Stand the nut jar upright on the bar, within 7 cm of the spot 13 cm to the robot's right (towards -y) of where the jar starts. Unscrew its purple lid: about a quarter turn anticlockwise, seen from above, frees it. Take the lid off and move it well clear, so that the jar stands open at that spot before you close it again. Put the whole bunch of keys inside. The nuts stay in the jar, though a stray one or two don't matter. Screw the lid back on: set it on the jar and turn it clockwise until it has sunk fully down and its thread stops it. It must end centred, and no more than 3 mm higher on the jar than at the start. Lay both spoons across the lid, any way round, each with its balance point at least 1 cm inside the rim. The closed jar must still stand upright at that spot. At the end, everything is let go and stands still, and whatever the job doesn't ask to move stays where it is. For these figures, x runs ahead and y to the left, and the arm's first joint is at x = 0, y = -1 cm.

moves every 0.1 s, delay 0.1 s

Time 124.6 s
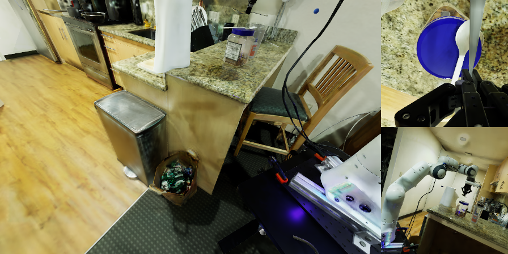C542 R571519475485599503481500402006e624481365

R513515530500510502494
R506519521500508502494
R500520514500506502494
R497520510501505502494
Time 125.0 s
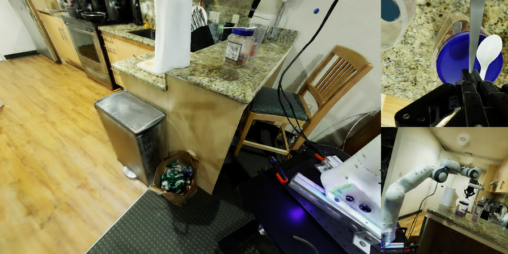C542 R577523482485599503471499404006e624485370

R496521508501504502494
R497519506501502501494
R499516504
R500511503
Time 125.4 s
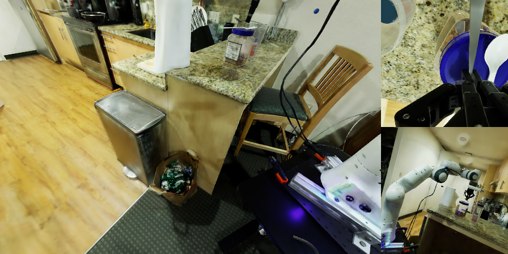C542 R576529483485599504468499405006e624485370

R501509503
R502509502
R502510502
R502509502
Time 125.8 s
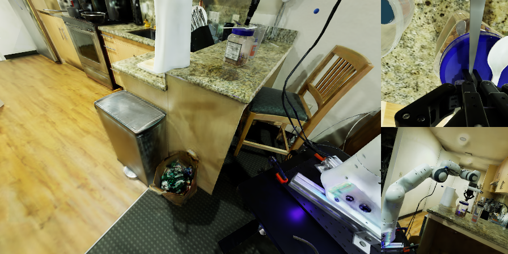C542 R576532483485599504468499405006e625485369

R502506502
R501504502
R501502503
R501501503
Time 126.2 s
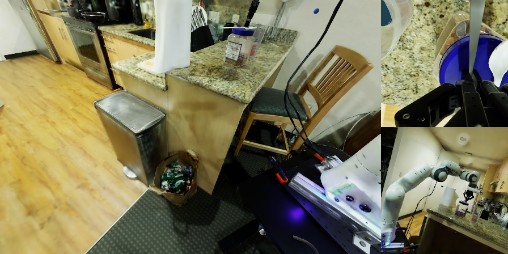C542 R576533483485599504468499405006e625484369

R501501503
R501501502
hold
hold
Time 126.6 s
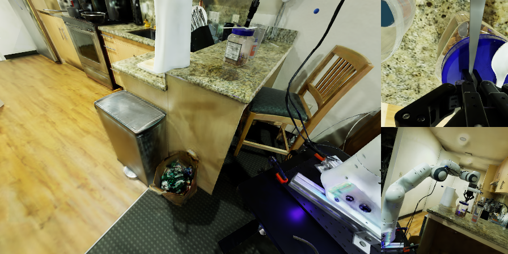C542 R577533484484599505467500406006e625483368

hold
R499500500500500501515
R499501501500500501515
R500501501500500500514
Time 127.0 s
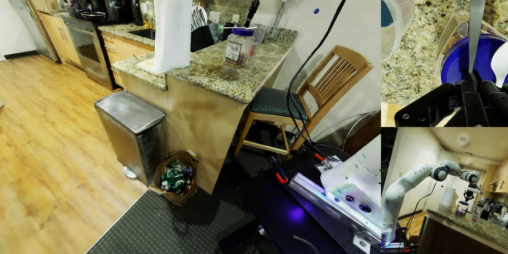C542 R576533484484599505467499406011e625483368

R500501500500499500505
R500500500
hold
R500491500
